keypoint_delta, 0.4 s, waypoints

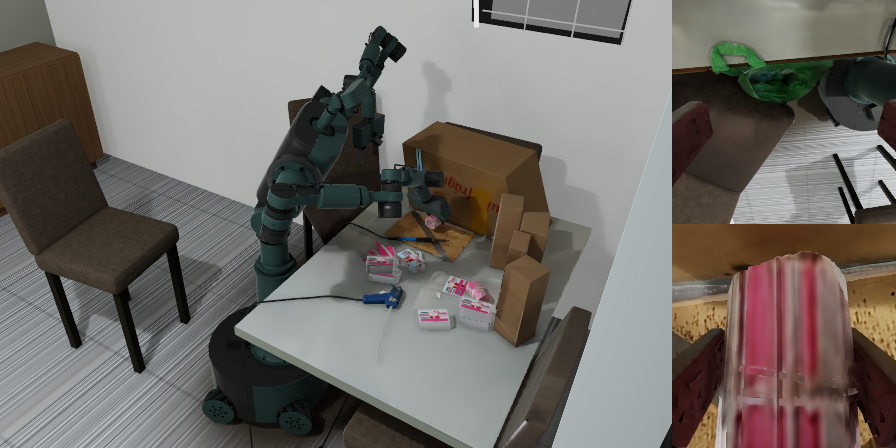R 370 1213 1813, 39 83 40, 71 1 -70, 46. L 122 1052 1991, 2 100 -2, -60 -1 -80, 78. Base. Head -8 63. Camera 1271, 0 56 83, 100 0 0

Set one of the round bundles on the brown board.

R500523504508500493490501510 L500500500497500497502500504 E500500
